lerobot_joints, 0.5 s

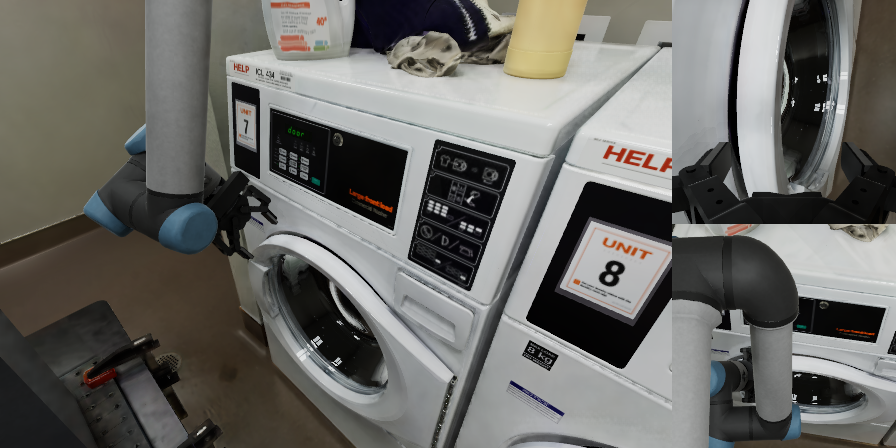R joints -170 -5 115 -224 -113 89, 462 120 -314, 44 -31 -84, -90 -16 -41, 85. Camera 140 -415 140, 59 57 -57, 68 -73 -3
{"j1.pos": -170.2, "j2.pos": -5.2, "j3.pos": 114.8, "j4.pos": -224.4, "j5.pos": -112.6, "j6.pos": 89.5, "grip.pos": 100}

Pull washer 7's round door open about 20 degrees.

{"j1.pos": -171.3, "j2.pos": 1.2, "j3.pos": 107.7, "j4.pos": -223.4, "j5.pos": -113.2, "j6.pos": 87.2, "grip.pos": 100}
